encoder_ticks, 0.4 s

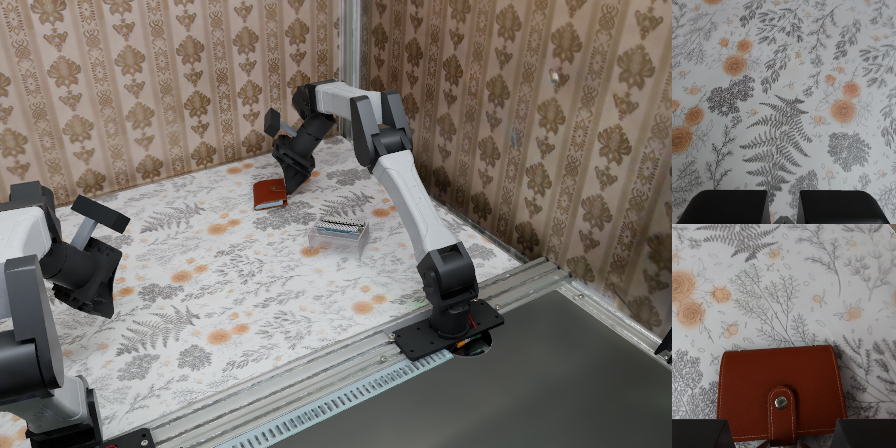R joints -2 149 137 -63 -35 -63, 544 -256 25, 23 57 -79, 92 -40 -2, 21. L joints -9 57 43 -51 31 47, 191 217 109, 29 -57 -77, -89 -46 1, 0. Camera -630 252 762, 74 -39 -55, -47 -88 0
2029,3746,3611,1334,1651,1334,21,1951,2696,2539,1472,2402,2578,0

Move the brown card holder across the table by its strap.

2033,3750,3603,1344,1666,1341,7,1951,2696,2539,1472,2402,2578,0
